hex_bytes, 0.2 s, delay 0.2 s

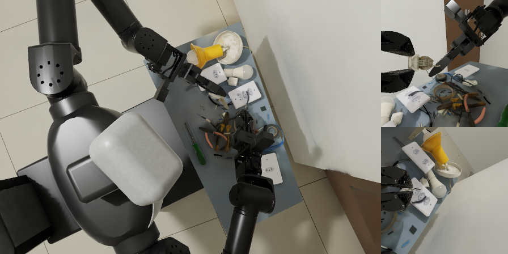R 184 1138 97, 5 59 81, 91 31 -29, 4. L 95 1053 154, 81 40 -43, -33 91 24, 23. Camera 1257, -1 100 4, 100 1 0

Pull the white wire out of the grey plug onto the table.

7738508217E86A4769FFF8309DC79180776D43FE1C
